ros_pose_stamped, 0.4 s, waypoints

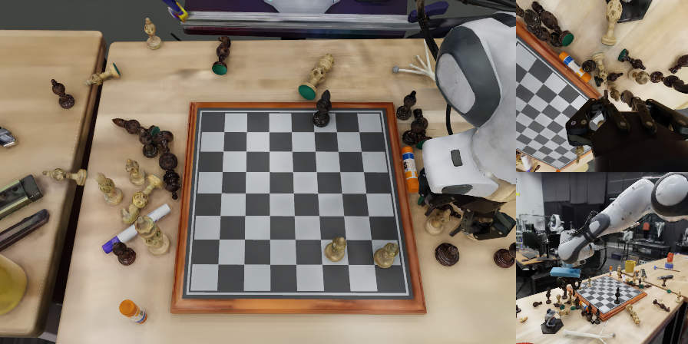R 616 179 44, 0 0 -100, 70 71 0, 40. Camera 862 -104 693, -45 0 -89, 0 100 -1
pose: {position: {x: 0.6157, y: 0.1790, z: 0.0435}, orientation: {x: -0.381, y: -0.925, z: -0.001, w: 0.002}}
gripper: {position: 0.0395}

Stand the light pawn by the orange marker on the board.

pose: {position: {x: 0.6129, y: 0.1775, z: 0.0425}, orientation: {x: -0.381, y: -0.925, z: 0.000, w: -0.001}}
gripper: {position: 0.0000}
